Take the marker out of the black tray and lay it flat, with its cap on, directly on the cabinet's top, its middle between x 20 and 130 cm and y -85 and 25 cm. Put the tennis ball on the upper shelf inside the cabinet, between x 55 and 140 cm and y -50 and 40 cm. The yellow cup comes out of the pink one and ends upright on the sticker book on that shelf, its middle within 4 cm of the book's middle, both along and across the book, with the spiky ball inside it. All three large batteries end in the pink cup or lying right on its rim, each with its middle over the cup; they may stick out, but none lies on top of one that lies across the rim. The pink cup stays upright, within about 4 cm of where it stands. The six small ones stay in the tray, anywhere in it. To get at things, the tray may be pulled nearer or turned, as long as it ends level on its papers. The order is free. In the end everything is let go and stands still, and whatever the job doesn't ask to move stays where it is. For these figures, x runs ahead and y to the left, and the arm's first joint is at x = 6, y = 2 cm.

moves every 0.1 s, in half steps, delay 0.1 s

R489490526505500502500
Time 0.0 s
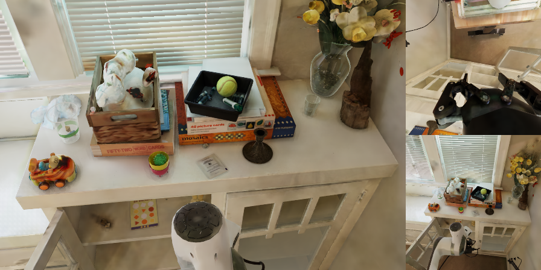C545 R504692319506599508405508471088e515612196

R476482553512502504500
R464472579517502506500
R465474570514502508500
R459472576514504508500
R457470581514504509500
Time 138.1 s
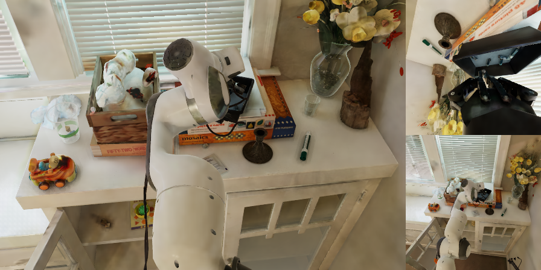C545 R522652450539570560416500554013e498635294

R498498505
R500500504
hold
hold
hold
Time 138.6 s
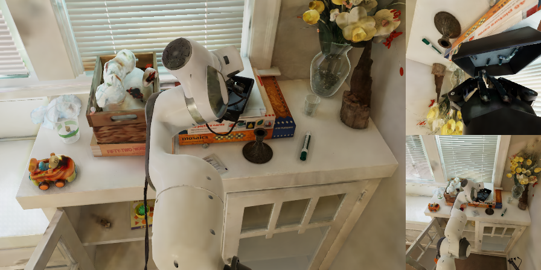C545 R521651450539570560416501554013e498636294

hold
hold
R496500500
R496500500
R496500500
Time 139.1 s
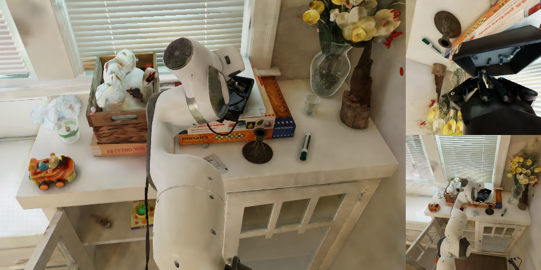C545 R522651450539570560416500554013e498635294

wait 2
R489478466500504504490
R482454432499510509490
R464462409498522518490
R454480389498534527490
R450504384496540534490
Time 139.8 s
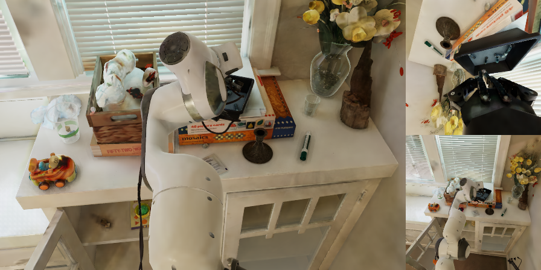C545 R518646446537571560418496557013e497632291

R454522387496544534490
R459532391496546534490
R462532392496548534490
R462532397496548534490
R460530398499548535490
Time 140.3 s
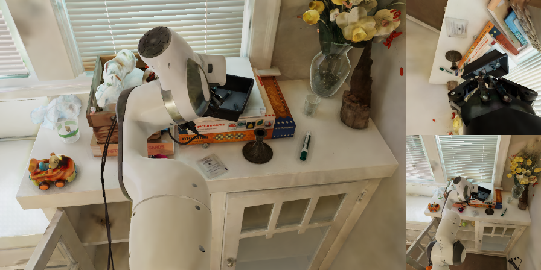C545 R506648431533580550436481574013e493623281

R456532405499548535490
R454536411497548536490
R451540420498548537490
R448544428498548539490
R445546438498548539490
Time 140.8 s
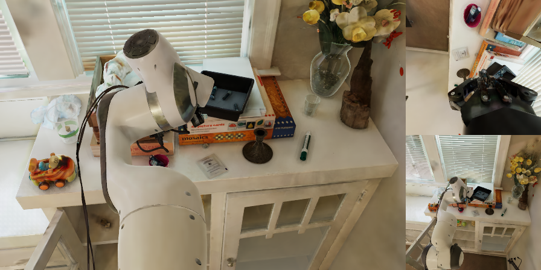C545 R496653419527587541462470588013e492618274

R445548442498548539490
R441550448496548538490
R440550452496548538490
R439552460496548538490
R437552465498548537490
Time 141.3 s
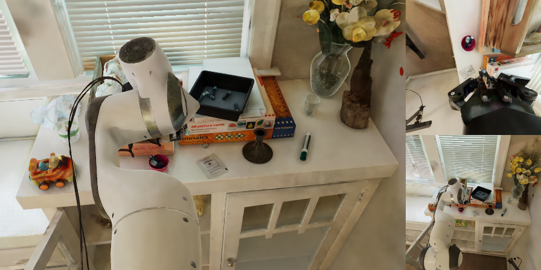C545 R484661413515593535492466594013e491617272

R441550470498546537490
R447546474498542533490
R456540481500538528490
R473528485501528519490
R477524485502524516490
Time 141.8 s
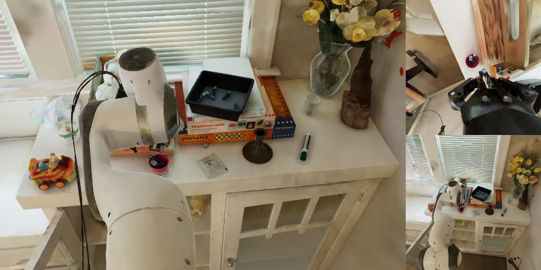C545 R474669410504595530519470593013e490617272

R480520487502522516490
R480518487502522516490
R482518486501520514490
R482516486501520513490
R483516485501520513490
